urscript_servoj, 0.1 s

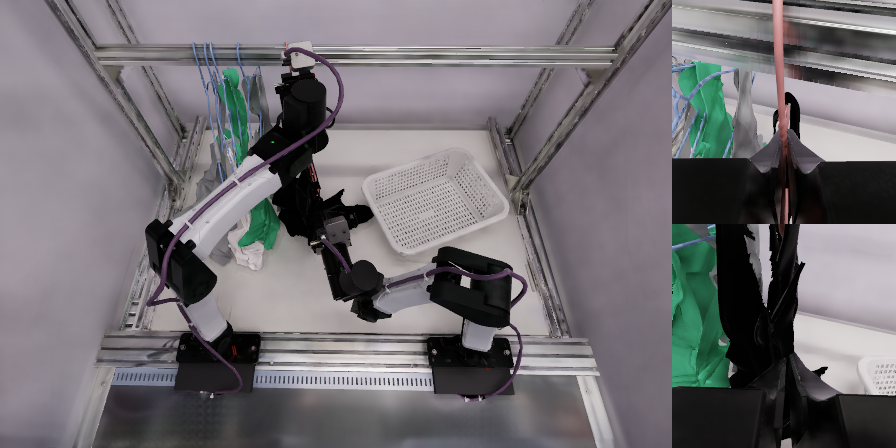R joints 74 103 43 85 54 -24, 254 51 250, 92 29 25, 29 -96 5, 4. L joints -40 99 103 -7 -56 -2, 453 113 422, 96 28 -4, 28 -96 -2, 4. Camera -178 4 957, 50 2 -87, 2 -100 -1
servoj([1.2953, 1.7933, 0.7474, 1.4797, 0.9438, -0.4187]) # right
rq_move(244) # right
servoj([-0.7045, 1.7290, 1.7921, -0.1277, -0.9819, -0.0435]) # left
rq_move(245) # left

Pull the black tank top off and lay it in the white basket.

servoj([1.3393, 1.7650, 0.7150, 1.5164, 0.9543, -0.4100]) # right
rq_move(255) # right
servoj([-0.6878, 1.8057, 1.9834, -0.4247, -0.9374, -0.1980]) # left
rq_move(255) # left
